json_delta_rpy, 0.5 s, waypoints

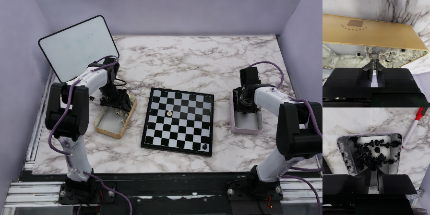R 326 -324 24, 38 -22 -90, -16 -97 18, 18. L 334 175 33, -5 -17 -98, 97 -25 0, 9. Camera -169 45 953, 48 -1 -88, -2 -100 1

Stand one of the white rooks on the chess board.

{"right": {"position": {"x": -1.7, "y": 0.4, "z": 39.0}, "rotation": {"roll": 0.6, "pitch": -7.2, "yaw": 0.0}, "grip": 0.00}, "left": {"position": {"x": 0.5, "y": 7.2, "z": 46.7}, "rotation": {"roll": -1.6, "pitch": -7.2, "yaw": 1.1}, "grip": 0.00}}
